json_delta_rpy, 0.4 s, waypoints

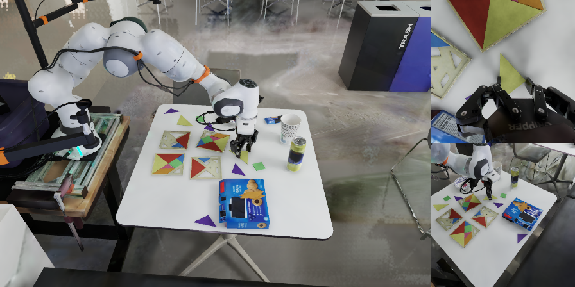R 687 26 9, 0 -1 -100, 71 70 -1, 59. Camera 650 -979 920, -6 76 -65, 100 8 0

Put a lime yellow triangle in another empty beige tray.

{"arm": {"position": {"x": -6.9, "y": -6.5, "z": 25.9}, "rotation": {"roll": 0.3, "pitch": -0.6, "yaw": 2.7}, "grip": 0.63}}
